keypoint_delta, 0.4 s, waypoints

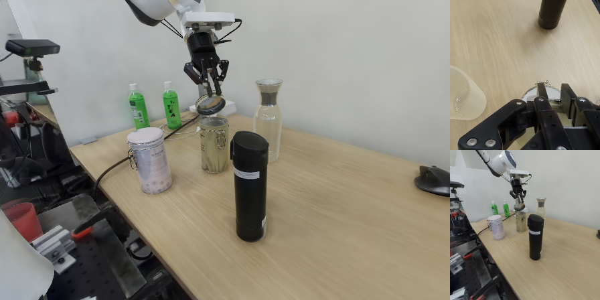R -39 149 652, 23 79 -57, -91 -3 -41, 22. Camera 396, -3 46 89, 100 6 0

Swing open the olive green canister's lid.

R473513548525439455566441469
